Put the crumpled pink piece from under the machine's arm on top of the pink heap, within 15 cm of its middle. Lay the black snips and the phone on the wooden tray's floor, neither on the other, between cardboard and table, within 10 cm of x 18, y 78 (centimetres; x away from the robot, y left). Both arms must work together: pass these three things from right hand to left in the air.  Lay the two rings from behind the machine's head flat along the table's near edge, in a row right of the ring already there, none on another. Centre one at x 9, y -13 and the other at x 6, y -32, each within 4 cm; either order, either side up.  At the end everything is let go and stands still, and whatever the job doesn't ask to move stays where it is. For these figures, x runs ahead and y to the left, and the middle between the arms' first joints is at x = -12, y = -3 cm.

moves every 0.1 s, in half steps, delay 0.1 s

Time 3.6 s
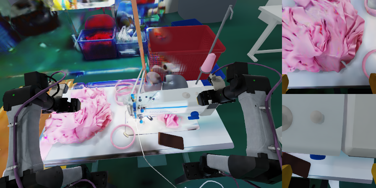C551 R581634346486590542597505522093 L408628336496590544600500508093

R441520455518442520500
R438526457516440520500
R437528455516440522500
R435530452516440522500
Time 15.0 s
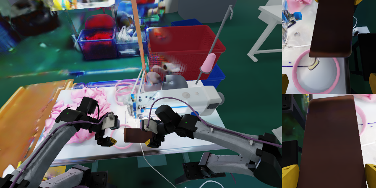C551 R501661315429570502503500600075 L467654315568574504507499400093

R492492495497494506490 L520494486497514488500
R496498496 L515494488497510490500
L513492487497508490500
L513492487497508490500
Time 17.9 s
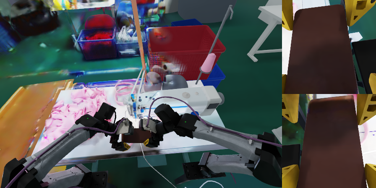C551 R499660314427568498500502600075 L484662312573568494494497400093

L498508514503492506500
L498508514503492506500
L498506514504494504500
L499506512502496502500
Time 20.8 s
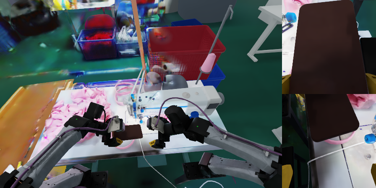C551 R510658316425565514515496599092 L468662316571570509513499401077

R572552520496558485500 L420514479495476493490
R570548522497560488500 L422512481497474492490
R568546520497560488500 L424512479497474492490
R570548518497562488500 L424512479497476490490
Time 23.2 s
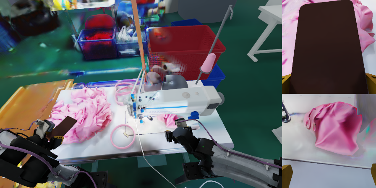C551 R548685332484565575598501520092 L379665320538569562586498450077

R508504501 L413490518500474486490
R504504500 L413490518500474486490
L411490520502474486490
L409494520502474484490
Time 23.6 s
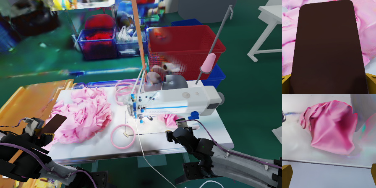C551 R549685332485564575598501519092 L367664322532569565591497458077

L409498520502474484490
L409500520504474484490
L409502520504472486490
L409504520504472486490
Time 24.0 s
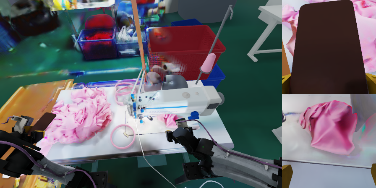C551 R549685332485564575598501519092 L351664325524570567595495470077

L407508520503472488490
L405512520505474489490
L403520517505474489490
L403526517505474491490
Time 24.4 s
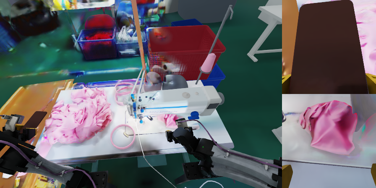C551 R549685332485564575598501519092 L338665327518570570598495480077

L406534516503472492490
L408540516503474492490
L410550514502474496490
L410560510502474498490
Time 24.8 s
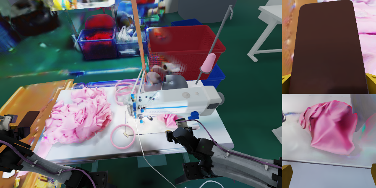C551 R549685332485564575598501519092 L325671331510569572599493492077

L421576505500476500490
L425584504498478502490
L430592500498480504490
L436602499498480504490
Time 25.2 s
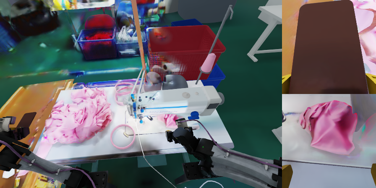C551 R549685332485564575598501519092 L317679332504569572600494500077

L442610496496482504490
L446618494496482504490
L449618492496484504490
L453618493496486504490
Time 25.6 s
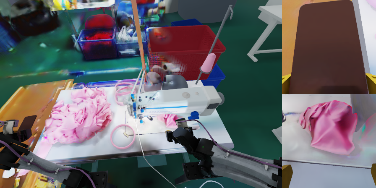C551 R549685332485564575598501519092 L311694333497570571600496507077

L457618489498488504490
L463616488498490502490
L473590487498492502490
L477582485498494500490
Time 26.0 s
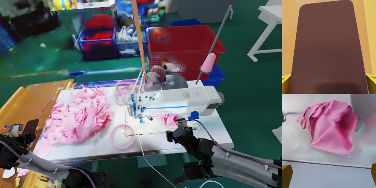C551 R549685332485564575598501519092 L307707333495570571599497510077

L479572486
L481574486
L483564488
L483556490
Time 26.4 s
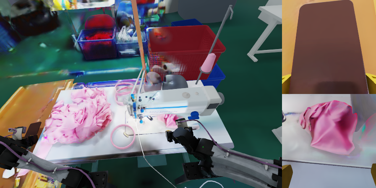C551 R549685332485564575598501519092 L307715332496571570599495511077

L483546492
L481542492
L483542492
L485542492
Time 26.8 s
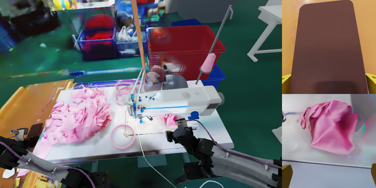C551 R549685332485564575598501519092 L306718332495571570599496511077

L485542492
L485542492
L485540492
L485534492
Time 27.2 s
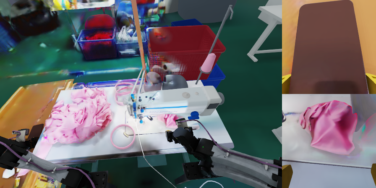C551 R549685332485564575598501519092 L306720332495571570599496511077

L485528492
L485524492
L485522492
L485522492
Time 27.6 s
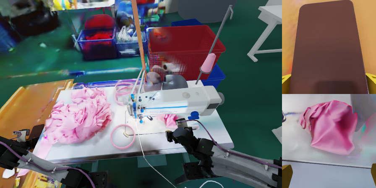C551 R549685332485564575598501519092 L306721332495571571599496511077

L489520491
L493512493
L498510496
L502510498
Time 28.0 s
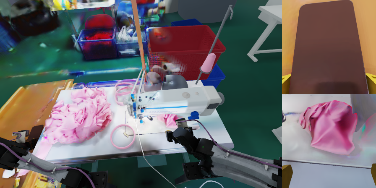C551 R549685332485564575598501519092 L304723331493570571599498512077

L502510498
L504510496
L504510496
L506510497
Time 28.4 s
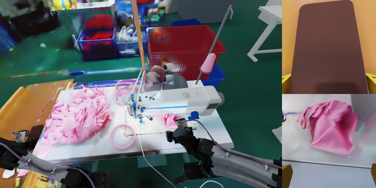C551 R549685332485565575598501519092 L304723331493570571599498512077

L506510497
L506510497
L506508497
L506510497
L506508497
L506508497
L506508497
R499514508502502500500 L506508497498498498514
R498526518504504500500 L506508497498498498514
R499534524506506501500 L506508497498498498513
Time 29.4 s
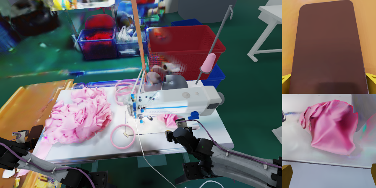C551 R549690333488566574598499518092 L304723331493570571599498512089

R495526530510506503500 L506508497
R488510531513504508500 L506490497
R484498532517504510500 L508474497
R484492530517502510500 L508442497
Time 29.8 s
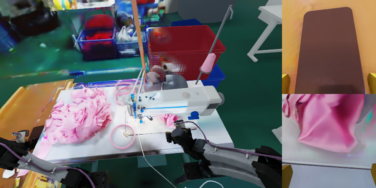C551 R549695336489565575599497516092 L303723331492570571599499512089

R489492525515502508500 L508414499
R493490523513504508500 L506384499
R496488518509504505500 L502384502
R498490516509504505500 L499362512503500506500
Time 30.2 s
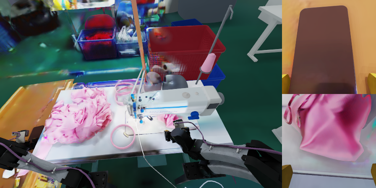C551 R548696338488562577599499516092 L306720330495572569599494514089

R498494514508504503500 L498348522505500511500
R500498514508504501500 L503336528505500511500
R501496512506504501500 L501360526507502511500
R503492510506504503500 L503386525507502511500
